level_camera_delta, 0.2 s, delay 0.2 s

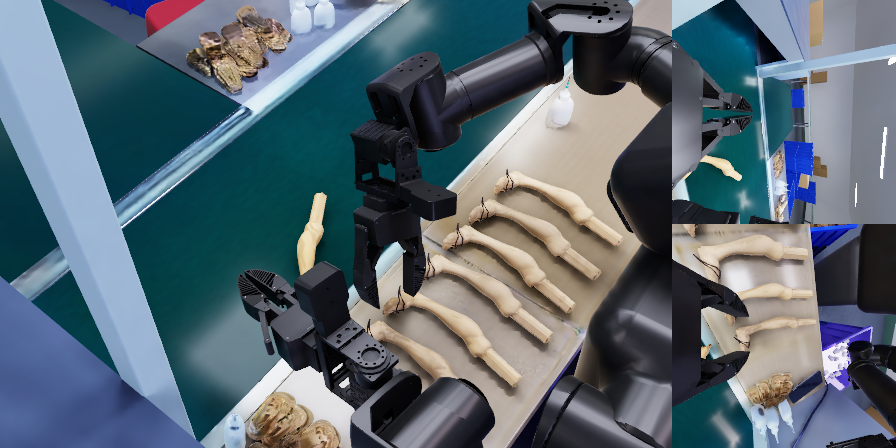R 74 936 638, 6 85 -52, -83 -24 -50, 62. L -118 806 571, -65 22 72, 75 3 67, 5. Camera 1025, -1 77 64, 100 1 0

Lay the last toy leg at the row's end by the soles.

R463501527513516504501 L500500500500500500499
